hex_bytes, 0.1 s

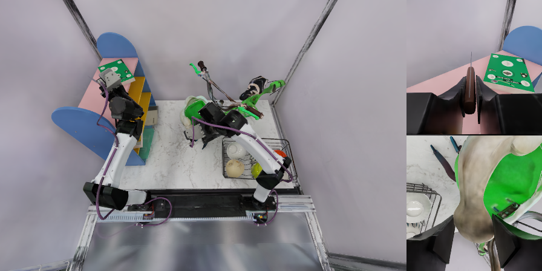R 33 636 440, -33 82 47, -38 -57 72, 56. L -402 449 506, -75 -28 59, 63 -6 77, 13. Camera 960, 0 85 52, 100 0 0

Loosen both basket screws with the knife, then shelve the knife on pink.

800800800800800800D177E67E881481D809838FFF
